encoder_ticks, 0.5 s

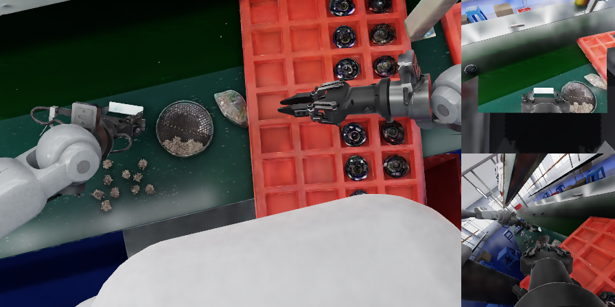R joints 24 4 -107 105 83 5 -41, 325 -178 154, 24 87 -44, 70 -47 -54, 22. L joints 14 -36 60 -109 -89 26 -41, 418 130 34, 46 -22 -86, -39 -92 2, 71. Camera 113 -25 1086, 16 -4 -99, -23 -97 0
2326,2097,836,3241,2987,2106,1584,22,2204,1635,2729,808,1030,2345,1577,71

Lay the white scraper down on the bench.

2228,2229,819,3294,3180,2210,1733,22,2161,1729,2817,792,1276,2271,1886,30
